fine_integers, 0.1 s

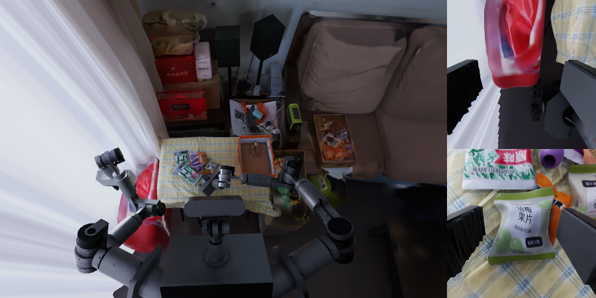R 413 57 41, 41 31 -86, 74 -67 11, 67. L 354 443 148, 2 0 -100, -2 -100 -1, 72. Camera -88 -15 1307, 48 -2 -88, -4 -100 0
41266,5708,4083,-26519,-12277,-7877,6658,35433,44345,14801,-31362,254,-375,7174

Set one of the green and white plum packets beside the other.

41865,6218,2427,-26570,-12247,-7835,6578,35418,44338,14801,-31361,254,-379,7174
